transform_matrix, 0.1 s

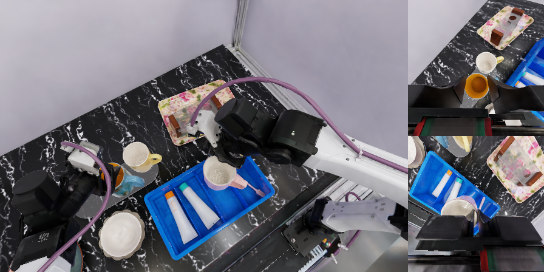R 291 -146 202, 45 32 -83, 58 -81 1, 8. L 450 118 184, 60 -67 -44, -78 -62 -12, 56. Camera 153 2 757, 35 -24 -91, -56 -83 0
right matrix: 0.673 0.584 0.454 0.291 0.489 -0.812 0.320 -0.146 0.555 0.007 -0.832 0.202; gripper: 0.008
left matrix: 0.193 -0.777 0.600 0.450 -0.411 -0.619 -0.669 0.118 0.891 -0.118 -0.439 0.184; gripper: 0.056

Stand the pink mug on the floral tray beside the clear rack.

right matrix: 0.671 0.577 0.465 0.291 0.476 -0.816 0.327 -0.146 0.568 0.002 -0.823 0.206; gripper: 0.000
left matrix: 0.192 -0.776 0.600 0.450 -0.411 -0.619 -0.669 0.118 0.891 -0.118 -0.438 0.184
